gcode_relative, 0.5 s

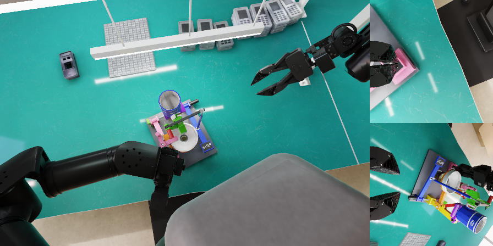R 414 -246 221, -8 73 -68, 83 43 37, 32. L 236 73 45, 5 -7 -100, 44 90 -5, 0. Camera 168 51 861, 27 -6 -96, -21 -98 0

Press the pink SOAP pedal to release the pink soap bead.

T2 G91 G1 X2.9 Y-2.6 Z12.0 A0.1 B0.1 C0.0 S0.0
